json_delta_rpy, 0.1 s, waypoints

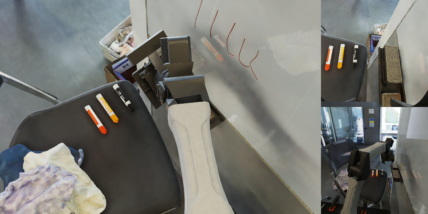R 469 -238 222, 69 -16 -70, 0 -98 22, 60. Camera 150 1 829, 40 -28 -87, -57 -82 0

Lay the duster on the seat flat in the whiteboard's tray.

{"arm": {"position": {"x": -10.0, "y": 8.9, "z": 20.6}, "rotation": {"roll": -0.6, "pitch": -2.3, "yaw": 0.5}, "grip": 0.83}}
